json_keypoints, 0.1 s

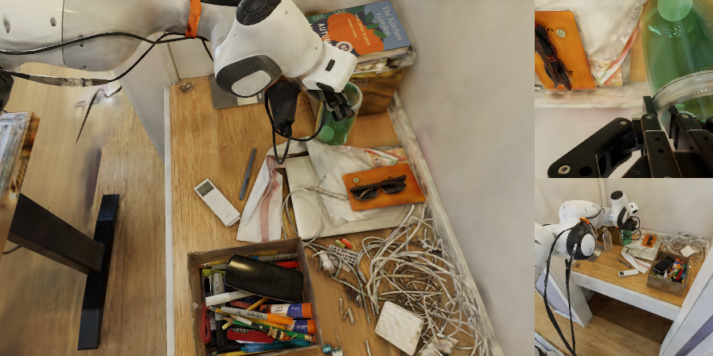R 930 96 162, 57 5 -82, -9 100 0, 12. Camera 720 -371 769, 3 46 -89, 100 -7 0
{"arm": {"points": [861.6, 89.6, 260.8, 931.0, 79.7, 162.1, 928.2, 111.8, 162.2]}}

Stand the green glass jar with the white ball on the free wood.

{"arm": {"points": [860.2, 89.4, 271.7, 929.2, 85.2, 173.1, 927.5, 105.1, 173.1]}}
